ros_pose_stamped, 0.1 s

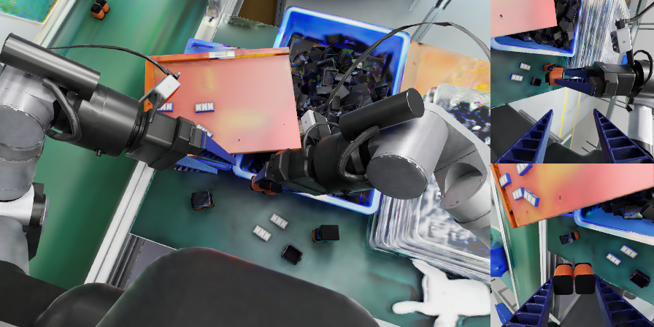R 315 -3 225, -5 57 -82, 14 -81 -57, 55. L 295 79 319, 15 -81 -57, 18 -55 82, 57. Camera 143 -10 835, 30 10 -95, 30 -95 0
right_pose: {position: {x: 0.3146, y: -0.0028, z: 0.2250}, orientation: {x: -0.951, y: -0.074, z: 0.001, w: 0.300}}
right_gripper: {position: 0.0548}
left_pose: {position: {x: 0.2945, y: 0.0786, z: 0.3193}, orientation: {x: 0.879, y: 0.117, z: 0.026, w: 0.462}}
left_gripper: {position: 0.0568}

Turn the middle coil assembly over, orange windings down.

right_pose: {position: {x: 0.3146, y: -0.0028, z: 0.2250}, orientation: {x: -0.951, y: -0.074, z: 0.000, w: 0.299}}
right_gripper: {position: 0.0421}
left_pose: {position: {x: 0.2945, y: 0.0751, z: 0.3143}, orientation: {x: 0.885, y: 0.054, z: 0.053, w: 0.459}}
left_gripper: {position: 0.0572}
